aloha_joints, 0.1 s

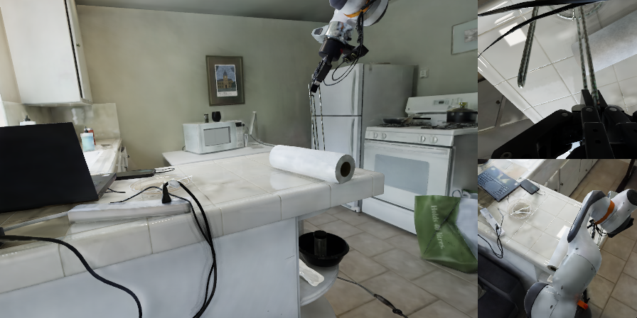R joints -14 14 -13 -84 28 107 -71, 661 -198 590, 33 30 -90, -63 78 3, 5. Camera 243 692 539, 65 -73 -19, -75 -66 -7
[-0.238, 0.246, -0.226, -1.462, 0.493, 1.867, -1.242, 0.05]

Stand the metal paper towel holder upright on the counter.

[-0.235, 0.199, -0.215, -1.558, 0.551, 1.954, -1.295, 0.00]
